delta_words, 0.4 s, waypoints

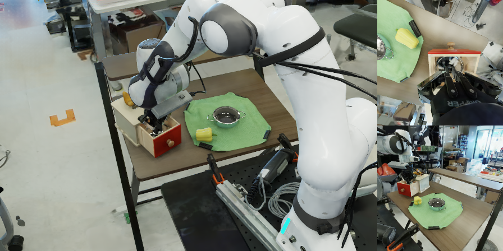R -107 975 1027, 1 100 1, -76 2 -65, 17. Camera 1044, 0 68 73, 100 0 0

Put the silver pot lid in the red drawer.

R down 16 near 5 tipaway 1 tipleft 3 close 16
